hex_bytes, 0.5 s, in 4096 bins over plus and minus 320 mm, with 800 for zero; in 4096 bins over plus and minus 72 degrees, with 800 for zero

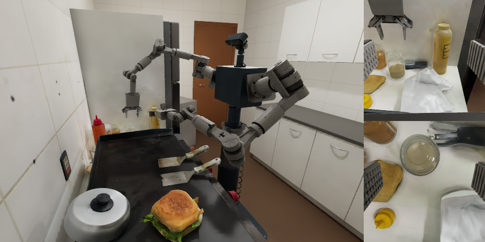R -388 441 1305, -18 95 25, 87 4 49, 78. L -148 324 1063, -42 17 89, 90 -1 43, 79. Camera 657, 0 34 94, 100 0 0

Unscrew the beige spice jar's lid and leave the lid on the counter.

81179790579A7B48A900B800800800800800800000
